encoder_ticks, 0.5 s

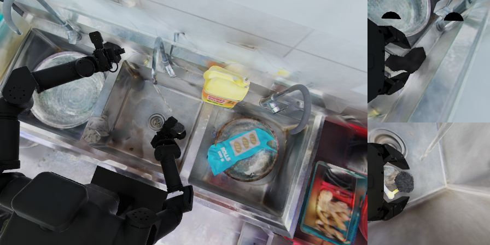R joints -9 -26 38 -89 -69 23 -59, 436 -210 -197, 48 -21 -85, -30 -95 7, 96. L joints -93 27 -124 -63 157 0 53, 685 264 15, 43 29 -86, 57 -82 0, 85. Camera 318 -288 1087, 12 4 -99, 34 -94 0
1946,1753,2483,1036,1263,2312,1376,96,985,2353,642,1334,3829,2048,2649,85

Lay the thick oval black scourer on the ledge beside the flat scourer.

1941,1747,2502,1058,1283,2314,1418,96,985,2353,642,1334,3829,2048,2649,85
